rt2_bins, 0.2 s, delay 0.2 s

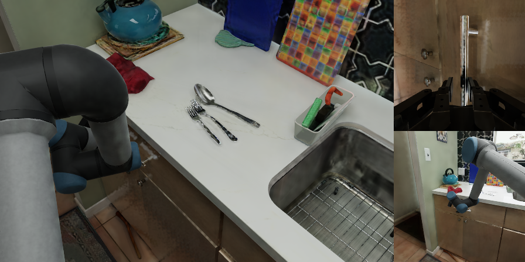R 679 -85 -145, 22 -63 -75, 25 -70 67, 23. Camera -130 -3 716, 66 -27 -70, -38 -92 0

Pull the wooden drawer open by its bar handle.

0 123 141 128 128 128 128 186
